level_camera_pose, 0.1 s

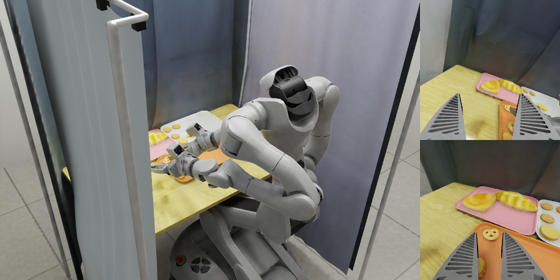R -161 1175 1604, -75 57 34, 42 0 91, 52. L -196 1051 1411, -61 34 72, 65 -31 69, 119. Camera 1235, 0 56 83, 100 0 0
R460794651425557534542500591052 L451763603439534572565469569119

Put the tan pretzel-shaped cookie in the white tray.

R458795652425557534542500591053
